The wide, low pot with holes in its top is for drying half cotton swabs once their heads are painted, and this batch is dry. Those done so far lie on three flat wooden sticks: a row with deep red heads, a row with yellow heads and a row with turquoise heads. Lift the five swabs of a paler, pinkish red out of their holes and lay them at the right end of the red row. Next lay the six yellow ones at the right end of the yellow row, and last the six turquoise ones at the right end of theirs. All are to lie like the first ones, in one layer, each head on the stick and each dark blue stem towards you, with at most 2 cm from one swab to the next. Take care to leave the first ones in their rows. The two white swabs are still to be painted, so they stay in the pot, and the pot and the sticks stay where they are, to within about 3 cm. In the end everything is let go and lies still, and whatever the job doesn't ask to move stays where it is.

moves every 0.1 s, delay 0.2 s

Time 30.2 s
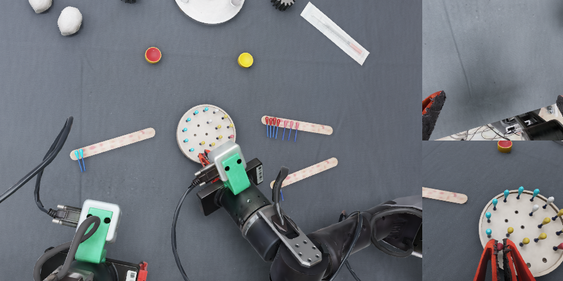C576 R536669264461564567587500550003 L497652226522597512596480481099

R523473508488501502497
R548479521477509497497
R566493526465517491497
R568494531463518490497
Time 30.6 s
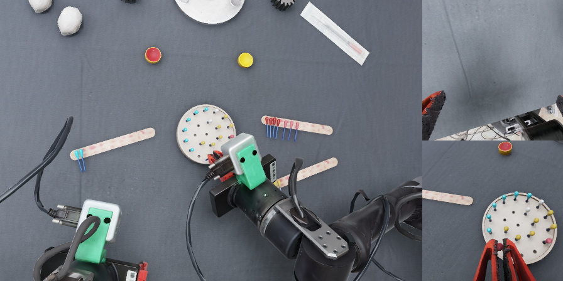C576 R540662263461574555587511548003 L497652226522597512596480481099

R564496529462518492497
R562500526461518493497
R560502525462518494497
R553509521468515495497
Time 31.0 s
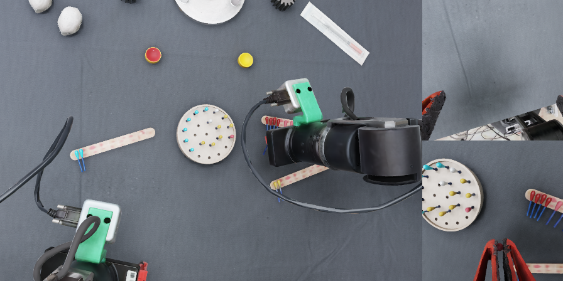C576 R564662271480597510597518518003 L497652226522597512596480481099

R547517517474512496497
R527524508483508497497
R509528502491505499497
R496521496496500500497
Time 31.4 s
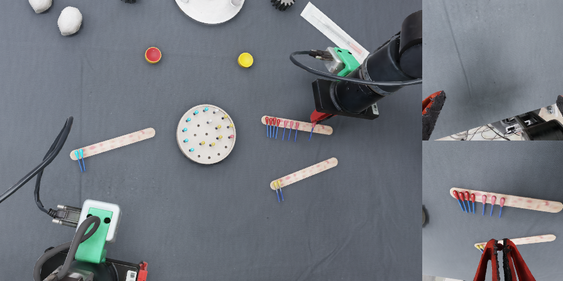C576 R585666279485595473599513492003 L497652226522597512596480481099

R496513497
R499505499
hold
hold
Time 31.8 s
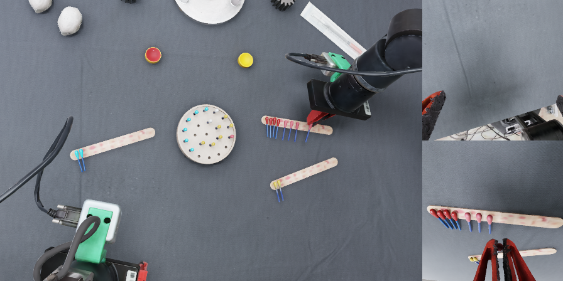C576 R585673278485593467599512489003 L497652226522597512596480481099

hold
R500506499
R500511499
R500512499
R499510499
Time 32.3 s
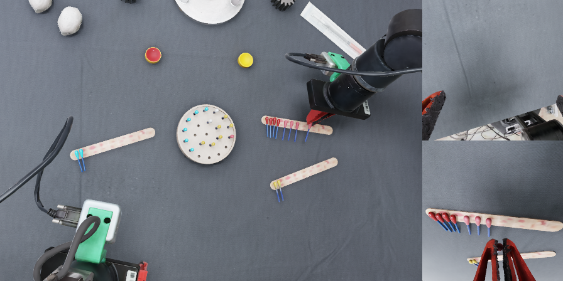C576 R585674279485593467599512489003 L497652226522597512596480481099

R499507499
R499505499
R499502500500500500514
R499501500500500500510
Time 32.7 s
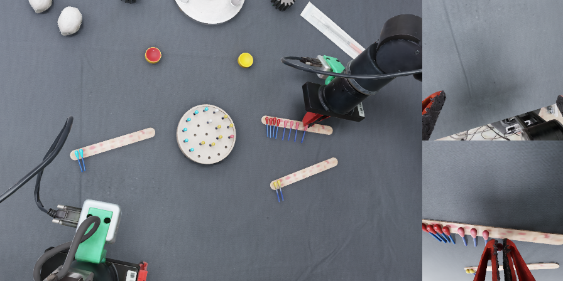C576 R585678278485593467599512489003 L497652226522597512596480481099

R500500500500500500506
hold
hold
hold
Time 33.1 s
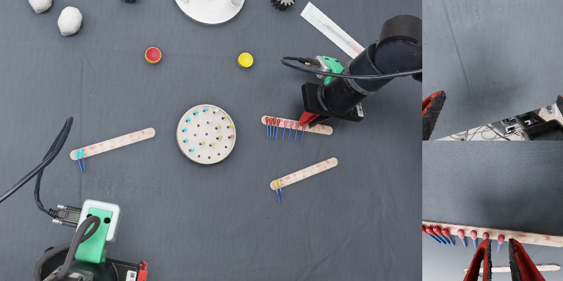C576 R585678278485593467599512489013 L497652226522597512596480481099

R501489500501499500500
R502478500502499500500
R490468499517492504500
R481462498531486506500
R471472489538480508500
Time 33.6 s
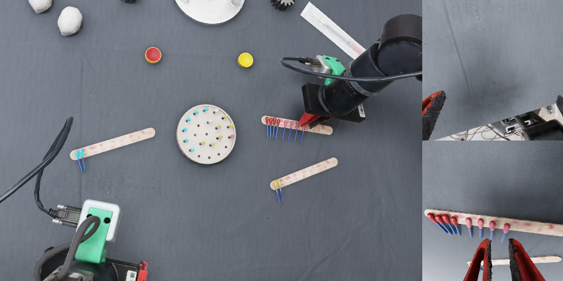C576 R583674278485595472599513493013 L497652226522597512596480481099

R466485485540478509500
R462495479540478509500
R461498477539478509500
R457501476537479509500
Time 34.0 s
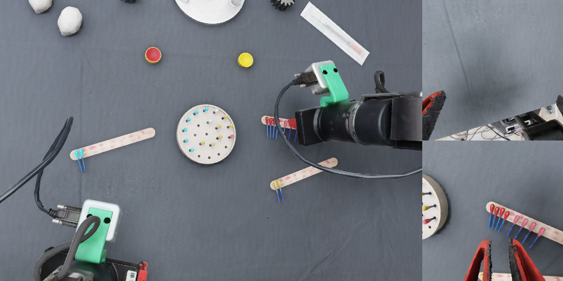C576 R571663277475594522594518530013 L497652226522597512596480481099

R454503477535480508500
R465513484522487505500
R475520494509493504500
R489515504504498501500
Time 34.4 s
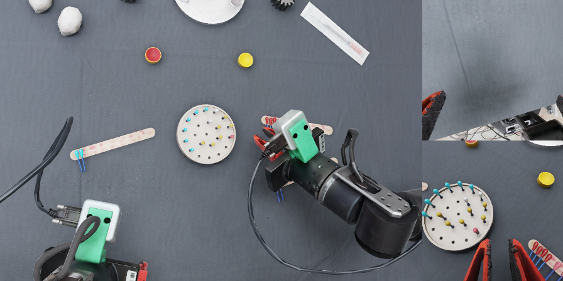C576 R553664268451567557577502563013 L497652226522597512596480481099

R496510504
R498504501
hold
hold
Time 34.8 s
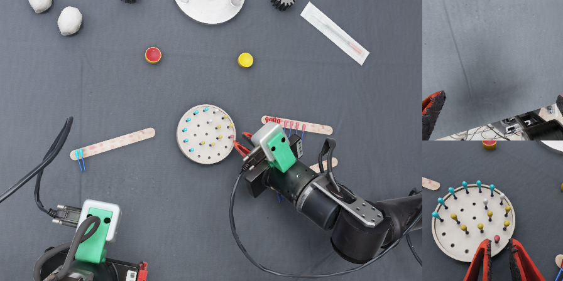C576 R550668270450564558576501564013 L497652226522597512596480481099

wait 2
R498504501
R496508503
R496509503
R496508503
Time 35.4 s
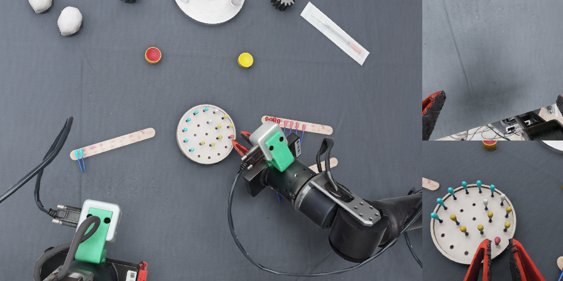C576 R550669271450564559576501565013 L497652226522597512596480481099

R497506502
R498504501
R499502500500500500487
R500501500500500500487
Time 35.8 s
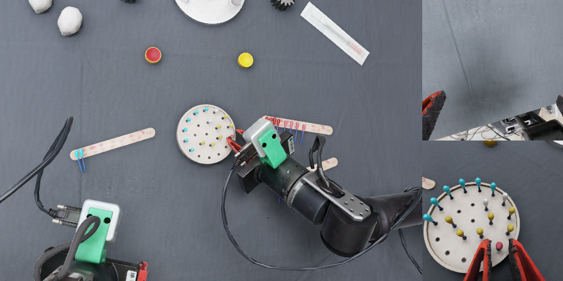C576 R548672272450564558576501565013 L497652226522597512596480481099

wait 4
R502498501
R503496502
R502493502
R501491502
R500489501
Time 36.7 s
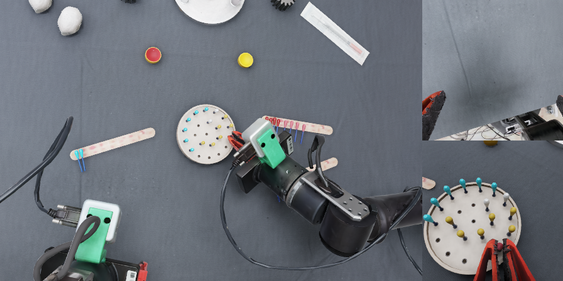C576 R548672272450564558576501565003 L497652226522597512596480481099

R500489501
R500486502
R500483502
R510475503493504499498
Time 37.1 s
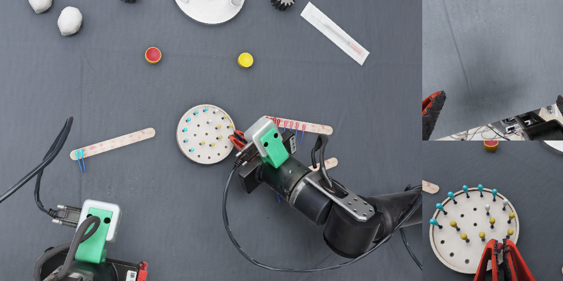C576 R548669272450564558576501565003 L497652226522597512596480481099

R521471504486508497498
R536477512477513495498
R547490513467518493498
R551495516464521491498
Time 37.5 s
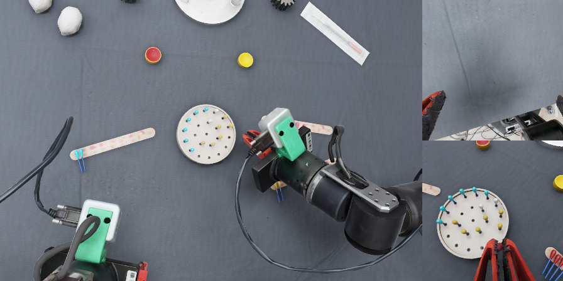C576 R553662271456575549581509558003 L497652226522597512596480481099

R547495516464522491498
R544498514464521491498
R543501513464520491498
R540510510467518492498
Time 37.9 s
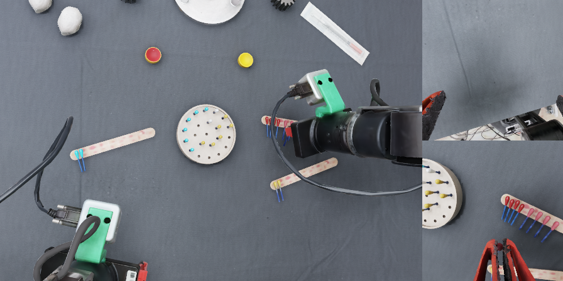C576 R572662274476597510595520525003 L497652226522597512596480481099

R537518508471517493498
R519523503481511496498
R505526500490506498498
R496518498496501500498
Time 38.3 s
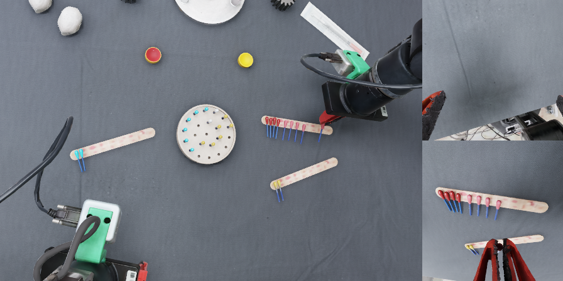C576 R588667278485595473599514493003 L497652226522597512596480481099

R496511499
R498504500
hold
hold
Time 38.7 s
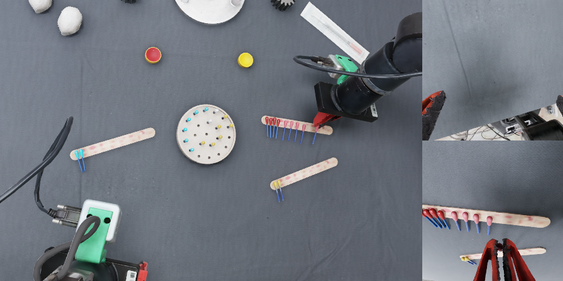C576 R588673278485593467599512489003 L497652226522597512596480481099

hold
R500505501
R501510501
R501511499
R500510499
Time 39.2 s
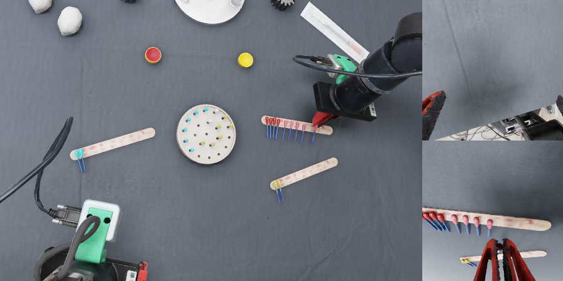C576 R589675278485593467599512490003 L497652226522597512596480481099

R500507500
R499505500
R500502500500500500514
R500501500500500500511
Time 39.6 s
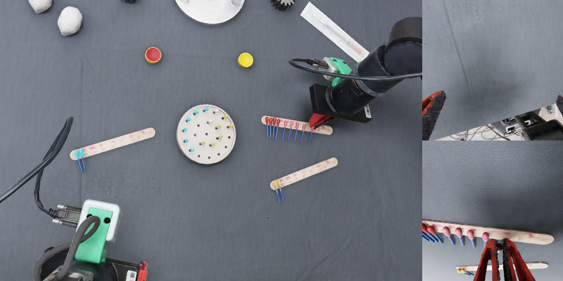C576 R589678278485593467599512489003 L497652226522597512596480481099

R500500500500500500506
hold
hold
hold
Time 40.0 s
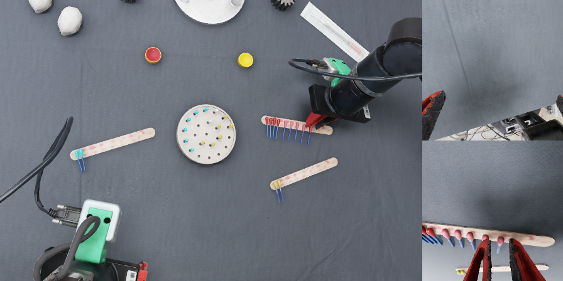C576 R589679278485593467599512489013 L497652226522597512596480481099

R500491500
R501482500
R494470501512494503500
R488461502523489505500
R478469498531484508500
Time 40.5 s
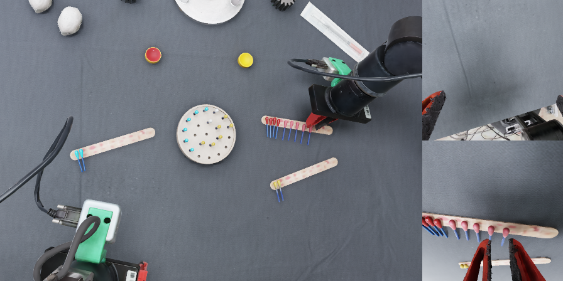C576 R587675277485594469599513492013 L497652226522597512596480481099

R470482495534481509500
R465491489534479509500
R465495487534479509500
R463497486533479509500
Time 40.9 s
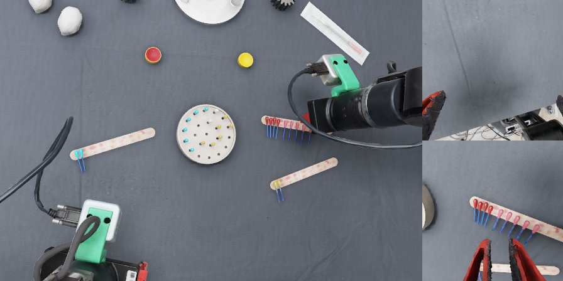C576 R576664278477597509595521524013 L497652226522597512596480481099

R462499487533479509500
R459502488530481509500
R458506488527484508500
R468512494516490505500
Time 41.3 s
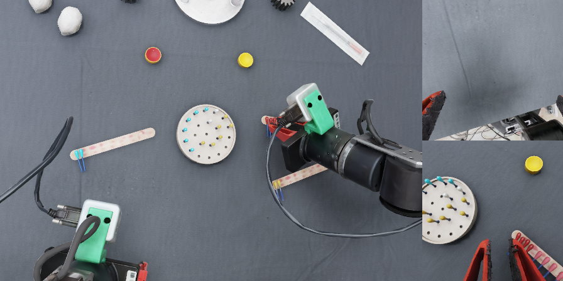C576 R561662276457578545580510560013 L497652226522597512596480481099

R479518498506495503500
R491513505503498500500
R496509504
R498504501
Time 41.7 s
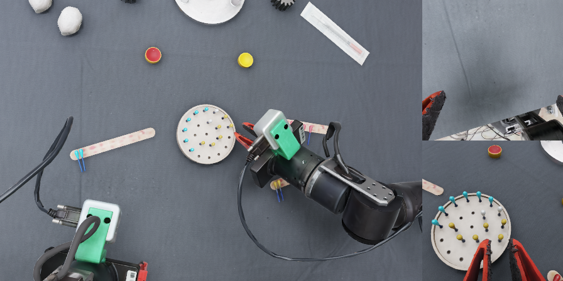C576 R550666274445564553570501571013 L497652226522597512596480481099

hold
hold
hold
hold
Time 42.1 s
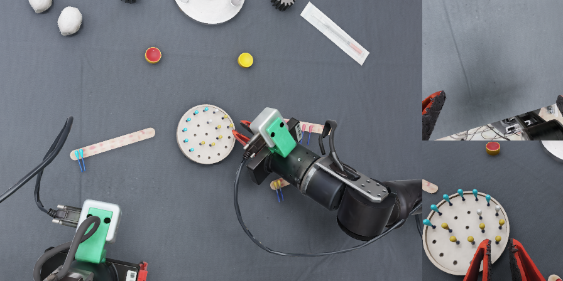C576 R550668275445564554570500571013 L497652226522597512596480481099

R498504501
R496508503500501501500
R496510503
R496509503
R497506502
R498503502
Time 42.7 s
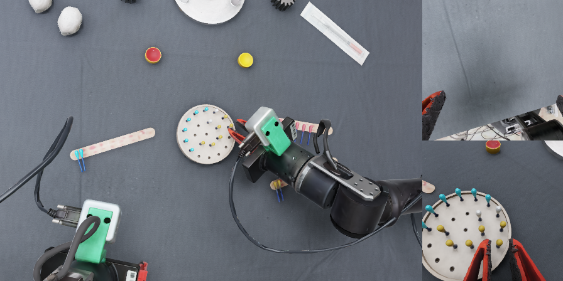C576 R548671276445564554570500571013 L497652226522597512596480481099

R499502501499500500487
R500501501500500500487
hold
hold
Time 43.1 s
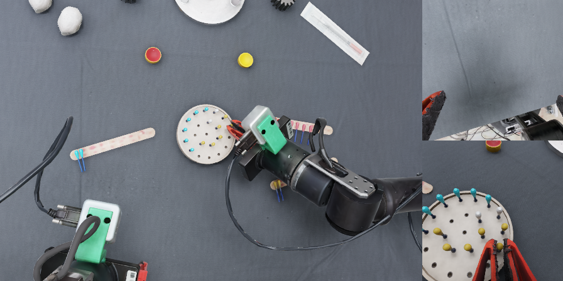C576 R548672276445564554570500571004 L497652226522597512596480481099

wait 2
R500498500
R500495500
R501493501
R503492502
R502490502
R500489501
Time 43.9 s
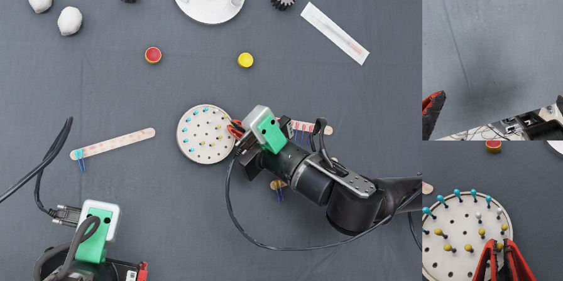C576 R548671276445564554570500571004 L497652226522597512596480481099

R500486501
R500482501
R509476493491503496496
R519471485483505491496
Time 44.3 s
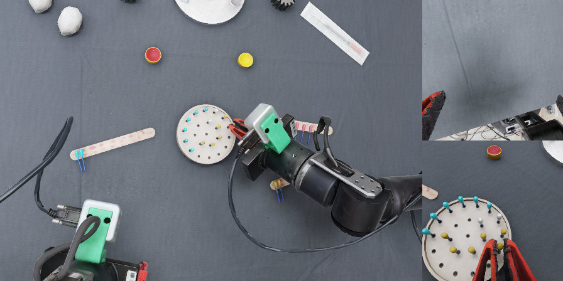C576 R547667276445564554570501571004 L497652226522597512596480481099

R527477479473507485496
R534490474464509480496
R535496474461509478496
R532498475461510478496
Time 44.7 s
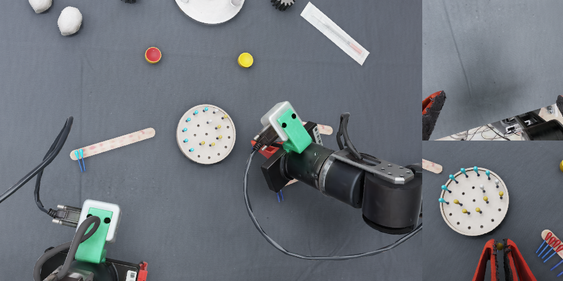C576 R560662265467591526579512560004 L497652226522597512596480481099

R532507474462510479496
R532516472464509480496
R519525482476506487496
R504529493487503494496
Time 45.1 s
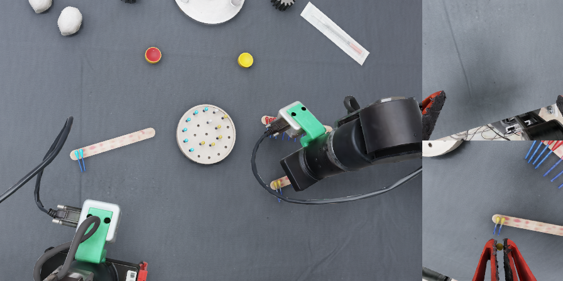C576 R572664256494598480589514543004 L497652226522597512596480481099

R498520498495501498496
R498511499
R499505500
hold
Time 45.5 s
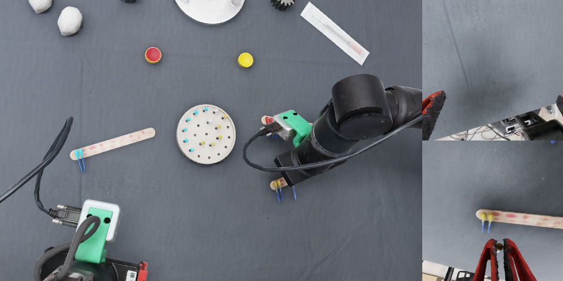C576 R575673253502593463593512536004 L497652226522597512596480481099

hold
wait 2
R500504500
R501509501
R500511501
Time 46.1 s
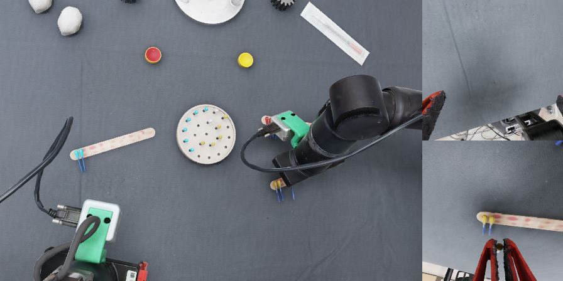C576 R575674253502593464592512536004 L497652226522597512596480481099

R499510500
R498506500
R499504500
R499502500500500500514
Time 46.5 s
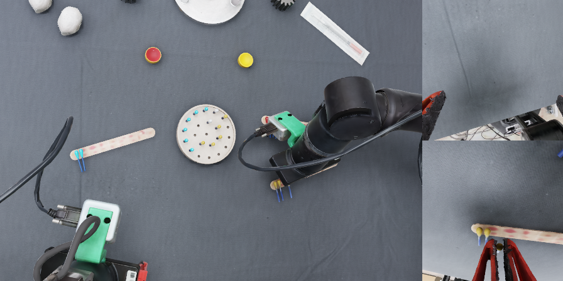C576 R575677253502593463592512536004 L497652226522597512596480481099

R499501500500500500509
R499500500500500500505
hold
hold
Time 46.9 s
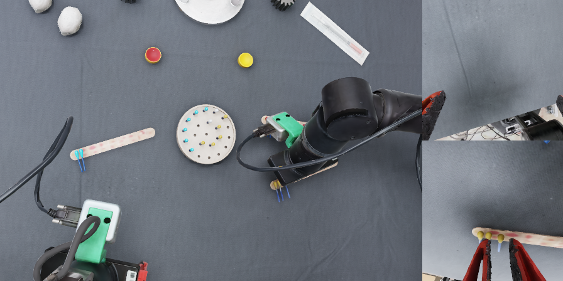C576 R575678253502593463592512536013 L497652226522597512596480481099

hold
R501491501501500501500
R502481501
R496471506513494511500
R492467512524489520500
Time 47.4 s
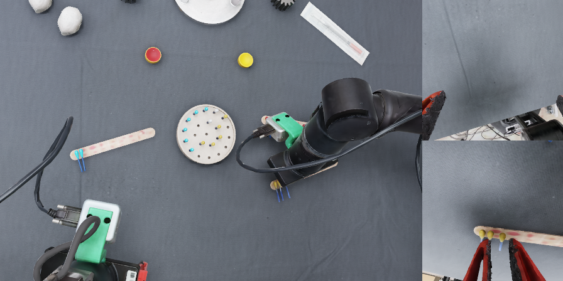C576 R574677253502593463592513537013 L497652226522597512596480481099

R489475513529486525500
R486486515530485526500
R483494513529485526500
R483498511529486526500
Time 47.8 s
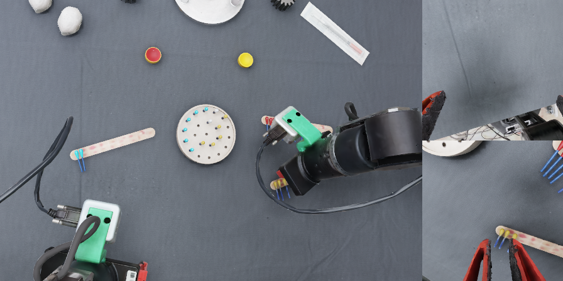C576 R567666258476597494578523558013 L497652226522597512596480481099

R484501512529486526500
R485503512528486526500
R481506513527487525500
R478509515526487524500
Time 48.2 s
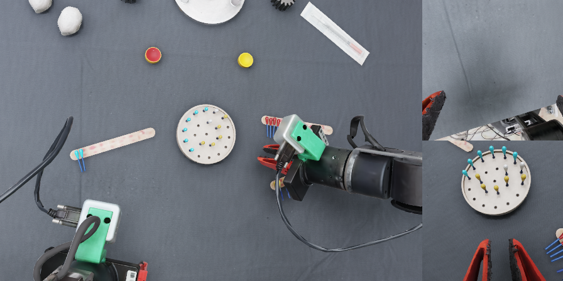C576 R557663264437574523551518584013 L497652226522597512596480481099

R480514510517491515500
R482517506508496508500
R485510503503498504500
R490507501
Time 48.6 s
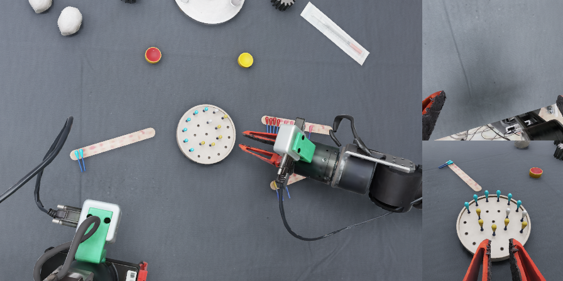C576 R550666270416545530535502594013 L497652226522597512596480481099

R495502501
R499501500
hold
hold
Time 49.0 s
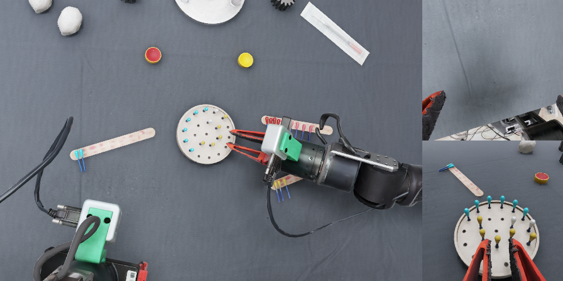C576 R546668270414542530534501594013 L497652226522597512596480481099

hold
R497504501
R494507501
R492507501
R491505501
R494504501
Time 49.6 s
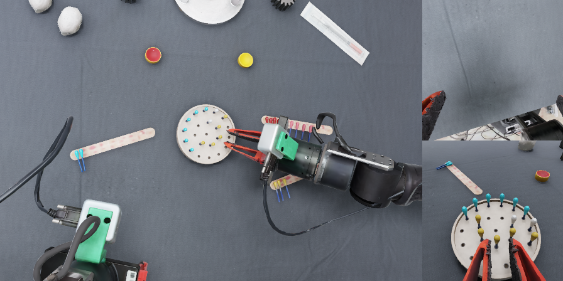C576 R545670271415543530534501594013 L497652226522597512596480481099

R496502501
R498501500500500501487
R499500500500500501487
hold
